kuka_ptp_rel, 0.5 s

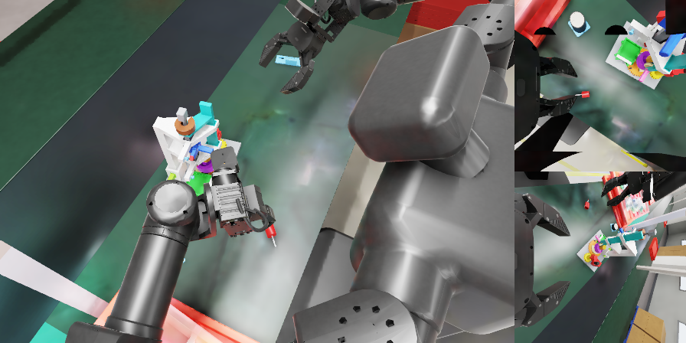R joints -74 -103 87 -124 -61 21 35, 406 -312 194, 39 57 -72, 83 -55 2, 107. L joints -68 43 -78 -118 152 64 75, 262 40 119, -4 -17 -98, -76 -64 15, 48. Camera 101 321 886, 25 -46 -85, -88 -47 0

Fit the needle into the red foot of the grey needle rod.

R: PTP_REL {A1 0.02, A2 -0.49, A3 0.29, A4 -0.12, A5 -0.19, A6 -0.23, A7 -0.19}
R: GRIP(107.8)
L: PTP_REL {A1 -10.19, A2 -14.55, A3 -16.17, A4 16.02, A5 10.54, A6 -3.10, A7 -1.79}
L: GRIP(48.0)
